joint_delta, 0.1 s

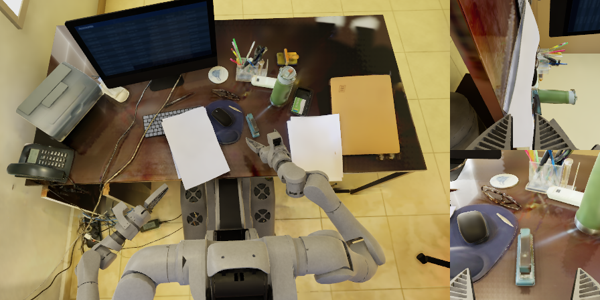R joints -102 -43 -2 -149 77 -57 -49, 465 -152 98, 75 19 -64, 24 -97 0, 115. L joints 142 31 -29 -99 -92 50 -47, 272 267 48, 74 -66 -14, 10 -10 99, 24. Camera 31 22 1200, 33 -1 -95, -6 -100 0

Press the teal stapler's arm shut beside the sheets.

R525503481522497497502484 L500500500500500500500501
